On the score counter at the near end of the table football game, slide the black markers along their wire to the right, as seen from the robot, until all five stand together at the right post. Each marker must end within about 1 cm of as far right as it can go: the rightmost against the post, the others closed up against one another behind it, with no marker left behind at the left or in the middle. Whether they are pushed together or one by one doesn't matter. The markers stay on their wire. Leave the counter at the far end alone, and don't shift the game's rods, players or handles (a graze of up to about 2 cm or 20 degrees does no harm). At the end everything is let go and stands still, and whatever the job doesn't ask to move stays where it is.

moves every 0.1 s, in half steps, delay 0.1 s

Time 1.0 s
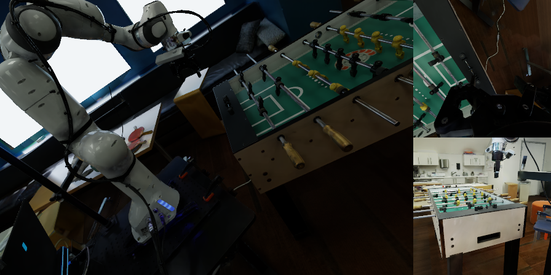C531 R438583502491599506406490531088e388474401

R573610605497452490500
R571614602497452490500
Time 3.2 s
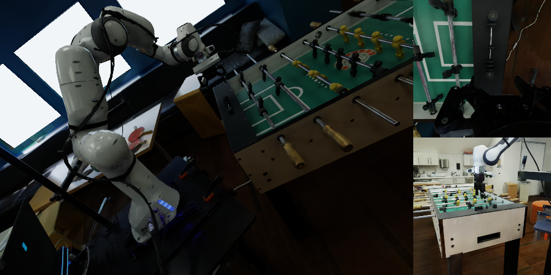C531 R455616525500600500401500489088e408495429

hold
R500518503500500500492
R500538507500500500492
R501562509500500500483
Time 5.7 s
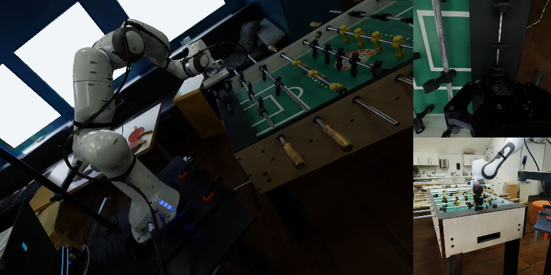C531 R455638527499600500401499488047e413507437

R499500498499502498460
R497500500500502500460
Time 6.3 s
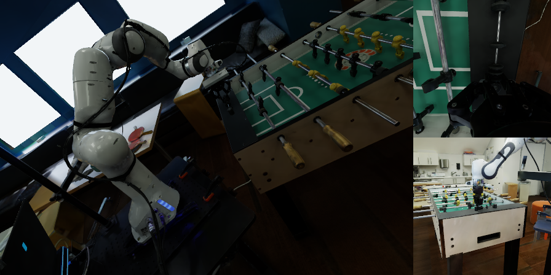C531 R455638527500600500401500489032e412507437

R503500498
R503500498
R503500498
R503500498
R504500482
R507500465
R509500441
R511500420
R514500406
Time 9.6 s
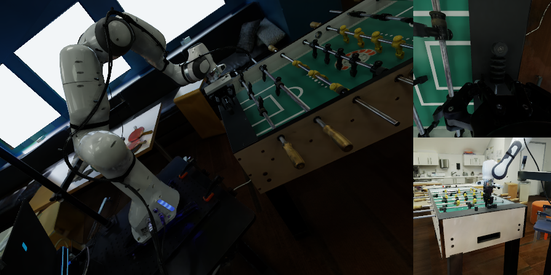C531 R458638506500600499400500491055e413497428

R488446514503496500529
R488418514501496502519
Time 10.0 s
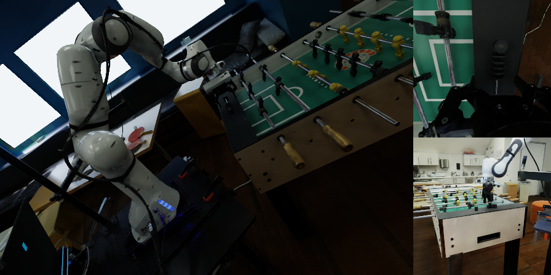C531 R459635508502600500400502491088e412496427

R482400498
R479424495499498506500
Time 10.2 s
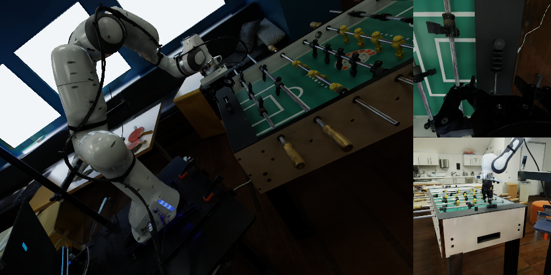C531 R459626509503600501401503490088e409492425

R478446494497498507500
R477470492499498508500
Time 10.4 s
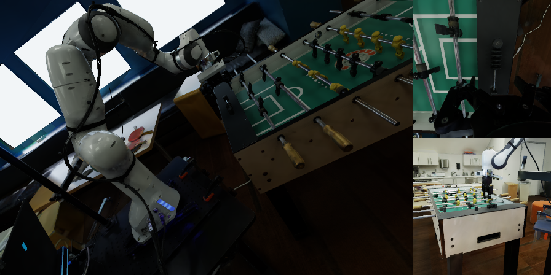C531 R460620509503600501401503490088e408490423

R478484494499498508500
R476490495500498507500
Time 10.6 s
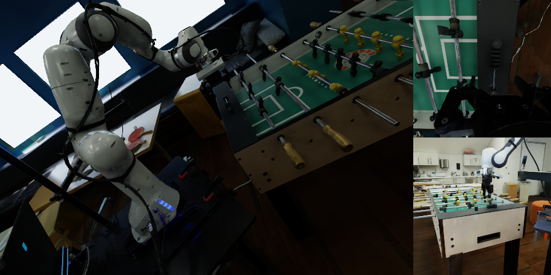C531 R460619509503600500401503490088e407489422

R478490496500498507500
R478490496500498507500
R478490496500498507500
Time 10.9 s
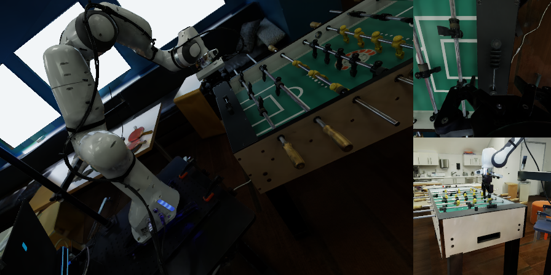C531 R459619509503600500401503490088e407489422

R482490496499498506500
R488490494
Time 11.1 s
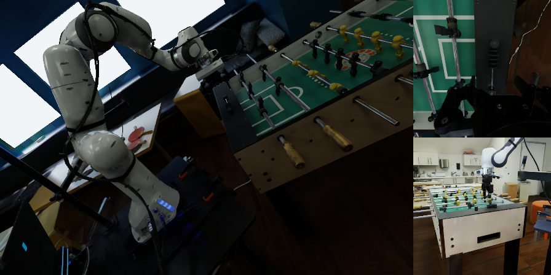C531 R458618509501600500401501490088e407489422

R495494494
R499496496
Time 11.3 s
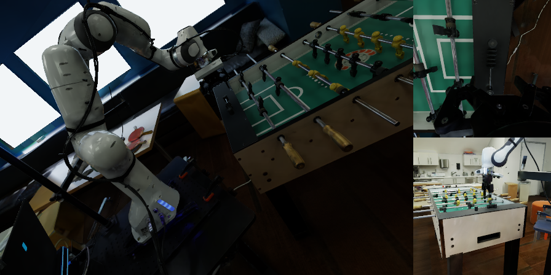C531 R457618509500600500401500490088e407488421

hold
hold
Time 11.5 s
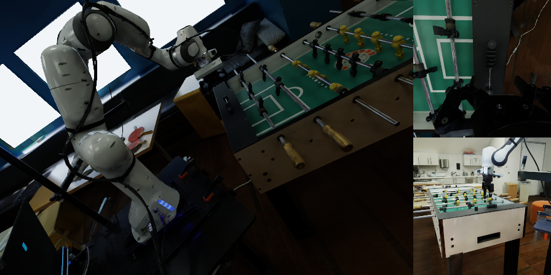C531 R457617508500600500401500489088e406488421

hold
hold
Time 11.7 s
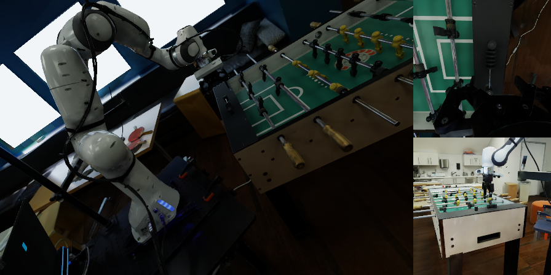C531 R457617508500600500401500489088e406488421

hold
hold
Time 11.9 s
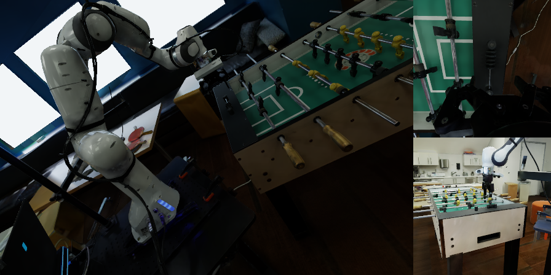C531 R457617508500600500401500489088e406488421

hold
hold
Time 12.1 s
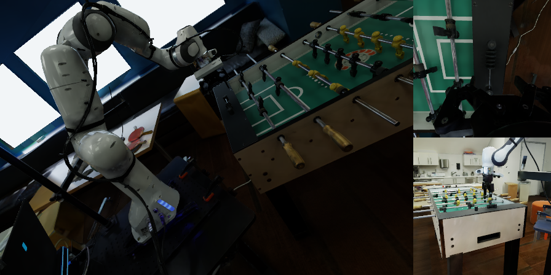C531 R457617508500600500401500489088e406488421

hold
hold
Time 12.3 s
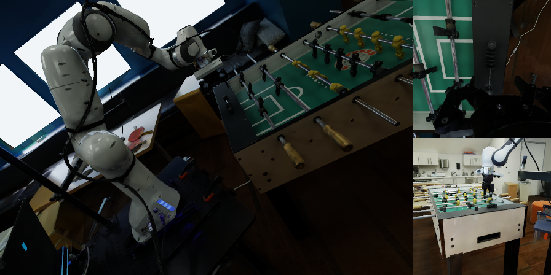C531 R457617508500600500401500489088e406488421

hold
hold
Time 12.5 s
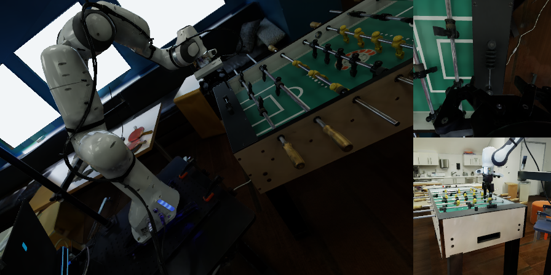C531 R457617508500600500401500489088e406488421

hold
hold
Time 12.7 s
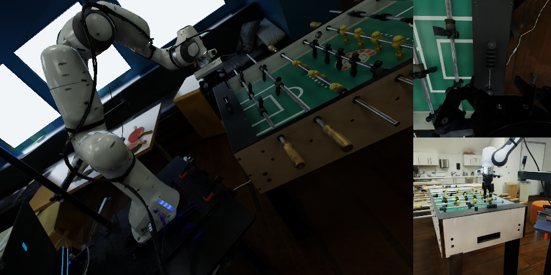C531 R457617508500600500401500489088e406488421

hold
hold
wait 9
done
